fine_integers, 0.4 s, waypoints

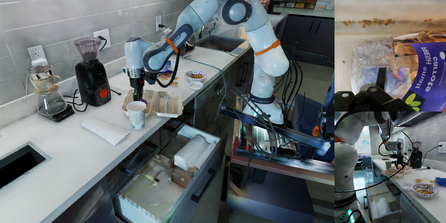R 618 258 26, -2 1 -100, -25 97 1, 75. Camera 173 1139 630, 26 -79 -56, -95 -31 0
61780,25806,2566,3928,-30997,-159,7457

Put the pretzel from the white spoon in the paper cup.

61357,25799,2965,3967,-31040,-153,7414
